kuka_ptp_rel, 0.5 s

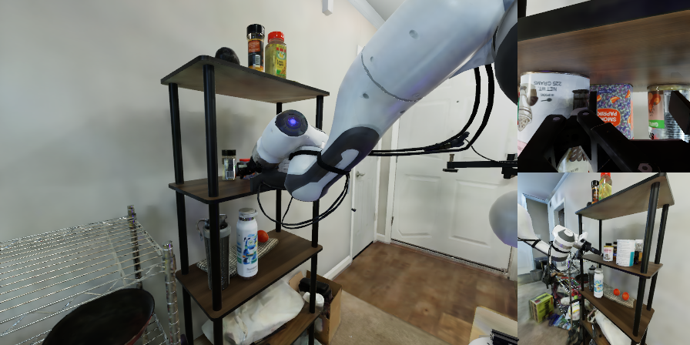R joints -90 -39 90 -126 -22 183 67, 710 87 376, 82 -32 -48, 36 93 -1, 69. Camera 128 552 504, 75 -64 -16, -65 -76 0

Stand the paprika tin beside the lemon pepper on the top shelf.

PTP_REL {A1 0.17, A2 -0.20, A3 -0.69, A4 -0.80, A5 -0.02, A6 0.30, A7 0.30}
GRIP(69.1)
